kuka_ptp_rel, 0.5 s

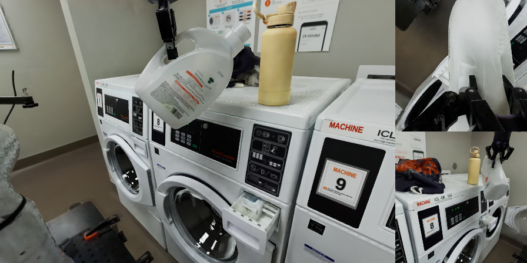R joints -17 -28 7 -116 -1 92 35, 405 -68 156, 3 -7 -100, 73 69 -2, 32. Camera 69 -468 168, 66 64 -40, 68 -73 -5

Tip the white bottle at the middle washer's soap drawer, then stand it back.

PTP_REL {A1 -1.06, A2 6.60, A3 -6.94, A4 2.59, A5 2.73, A6 -7.38, A7 -7.13}
GRIP(0.0)
